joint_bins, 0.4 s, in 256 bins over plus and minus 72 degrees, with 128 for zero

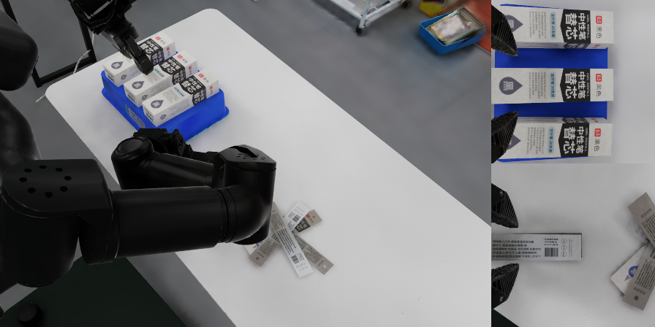R joints -72 -22 116 -120 -155 -75 -73, 315 -74 18, 11 -18 -98, -83 -55 0, 45. L joints -59 62 -58 -104 142 54 75, 444 261 162, 25 -1 -97, -4 -100 0, 69. Camera -43 -610 1064, 42 43 -80, 72 -69 1

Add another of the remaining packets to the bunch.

126 128 127 126 127 125 126 125 128 128 128 128 128 128 128 188
